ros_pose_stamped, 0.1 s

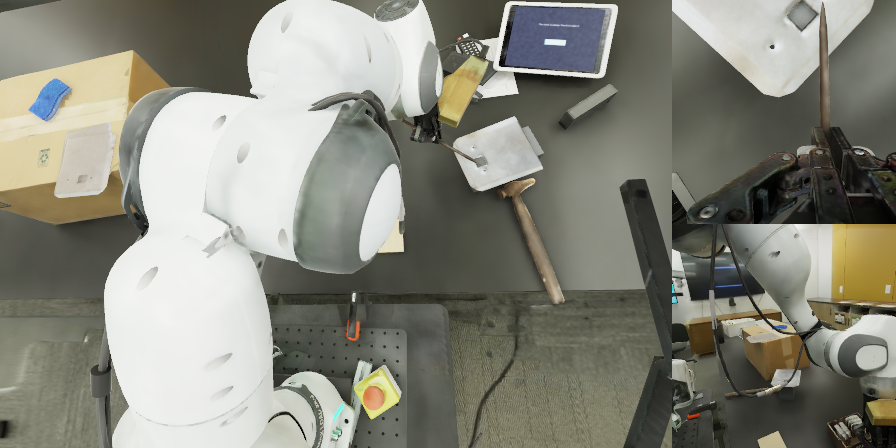R 580 -265 171, -12 -21 -97, -88 47 0, 10. Camera 147 -203 954, 28 20 -94, 3 -98 -20
pose: {position: {x: 0.5798, y: -0.2647, z: 0.1714}, orientation: {x: 0.512, y: -0.850, z: 0.060, w: 0.104}}
gripper: {position: 0.0097}

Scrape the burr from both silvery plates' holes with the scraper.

pose: {position: {x: 0.5810, y: -0.2652, z: 0.1700}, orientation: {x: 0.513, y: -0.850, z: 0.058, w: 0.102}}
gripper: {position: 0.0000}
